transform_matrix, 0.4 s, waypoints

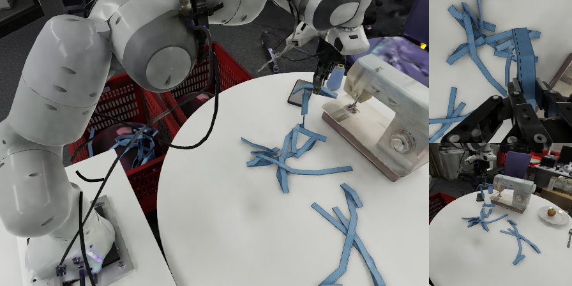R 734 4 281, 0 0 -100, 88 47 0, 20. Camera 144 -432 843, 31 55 -77, 87 -49 0
matrix: -0.472 0.882 -0.002 0.734 0.882 0.472 0.005 0.004 0.005 0.000 -1.000 0.281; gripper: 0.020

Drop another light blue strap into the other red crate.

matrix: -0.468 0.884 -0.004 0.667 0.884 0.468 0.002 0.097 0.003 -0.003 -1.000 0.383; gripper: 0.000
